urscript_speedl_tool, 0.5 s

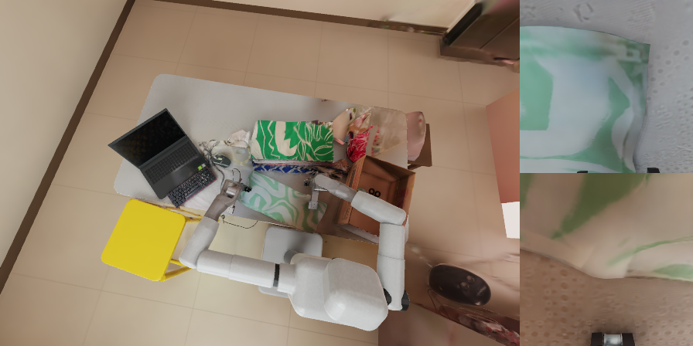R 303 1240 278, 3 99 16, -99 0 16, 14. L -85 1194 261, 21 94 28, -90 7 42, 45. Camera 1251, 0 96 28, 100 0 0

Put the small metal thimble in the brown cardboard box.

speedl(in_tool([-0.003, 0.001, -0.003, 0.00, -0.01, 0.00]), a=5) # right
rq_move(255) # right
speedl(in_tool([0.000, 0.000, 0.000, 0.00, 0.00, 0.00]), a=5) # left
rq_move(89) # left
